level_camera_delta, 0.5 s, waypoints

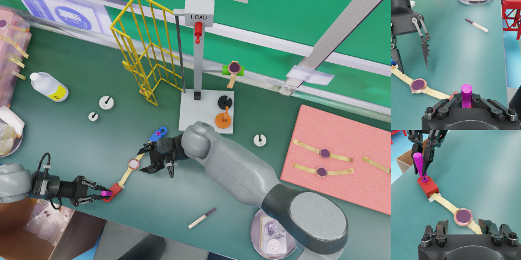R -192 954 118, -67 73 -12, -19 -1 98, 56. L -289 935 10, 71 70 -8, -11 0 -99, 17. Camera 997, 0 97 24, 100 0 0

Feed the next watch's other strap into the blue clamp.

R496506498499504502501 L500500499500500500483
